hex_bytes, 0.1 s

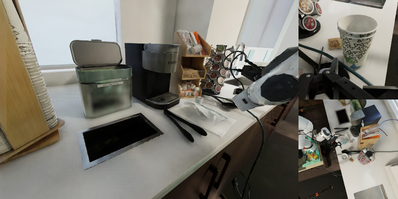R 506 208 540, 53 36 77, 83 -1 -56, 88. Camera 321, 2 42 91, 100 -4 0

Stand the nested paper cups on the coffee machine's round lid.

800800800800800800000
